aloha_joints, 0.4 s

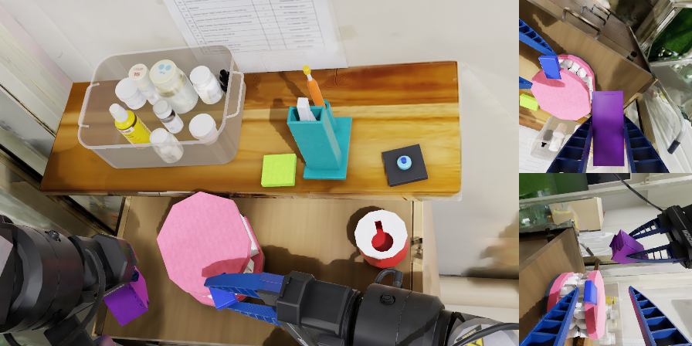R joints -14 -36 26 -111 69 -44 -73, 317 60 61, 14 99 -7, 10 6 99, 64. L joints -117 78 -87 -136 -82 -81 -28, 306 177 114, 25 10 -96, -56 83 -6, 36. Camera 151 -195 717, 42 31 -85, 14 -95 -28
[-2.042, 1.367, -1.518, -2.372, -1.435, -1.412, -0.486, 0.35, -0.249, -0.625, 0.462, -1.936, 1.205, -0.760, -1.267, 0.62]

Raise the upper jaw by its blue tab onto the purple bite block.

[-2.042, 1.367, -1.518, -2.372, -1.435, -1.412, -0.486, 0.00, -0.270, -0.607, 0.489, -1.928, 1.232, -0.738, -1.247, 0.62]
